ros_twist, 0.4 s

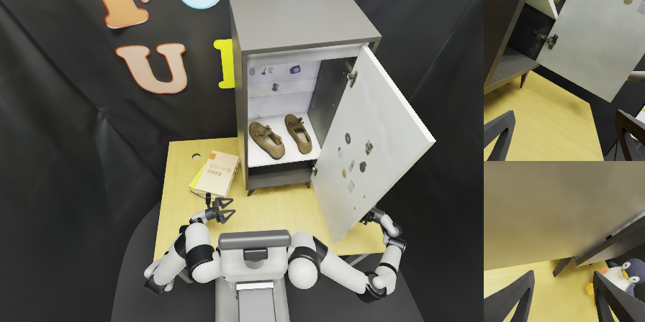R 272 -461 271, 61 75 -26, 69 -34 64, 53. L 336 77 190, 23 -95 20, -87 -11 49, 89. Camera -195 23 1364, 56 0 -83, -4 -100 -3

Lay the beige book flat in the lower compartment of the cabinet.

right_twist: {linear: {x: 0.000, y: 0.000, z: 0.000}, angular: {x: 0.00, y: 0.00, z: 0.00}}
right_gripper: {position: 0.054}
left_twist: {linear: {x: 0.011, y: 0.074, z: -0.056}, angular: {x: -0.31, y: 0.59, z: 0.30}}
left_gripper: {position: 0.090}
